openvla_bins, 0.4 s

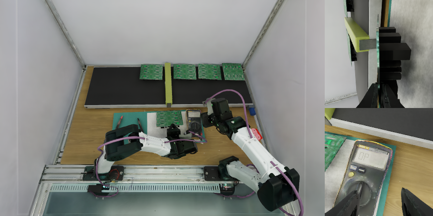R 224 40 901, -17 -12 98, 96 -24 14, 42. L 57 100 954, -3 -61 79, 8 79 61, 2. Camera 950, 0 -51 -86

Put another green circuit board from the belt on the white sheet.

127 128 128 128 128 128 116 127 128 128 128 128 129 0
